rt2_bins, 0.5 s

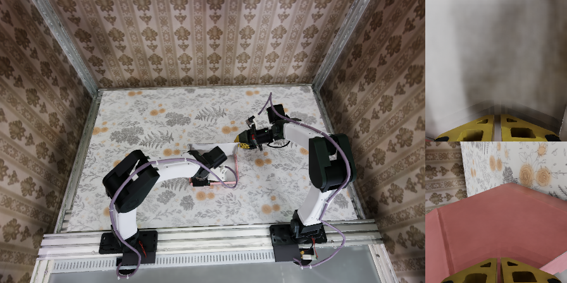R 333 -103 127, 2 91 -42, -3 -42 -91, 0. L 247 43 14, 30 2 -95, -95 2 -30, 0. Camera -146 25 935, 52 -3 -86, -5 -100 1

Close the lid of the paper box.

0 128 128 129 129 128 128 255 127 129 143 128 128 128 255
